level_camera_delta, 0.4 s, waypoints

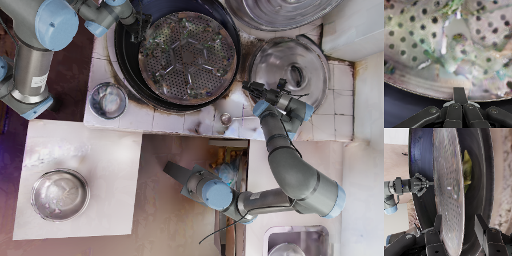R 584 1102 250, -75 48 46, 42 88 -23, 41. L 125 1262 483, 45 88 -16, -33 0 -94, 0. Camera 1551, 28 96 4, 96 -28 0

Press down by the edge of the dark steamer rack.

R500500500500500500501 L503504497500500501501
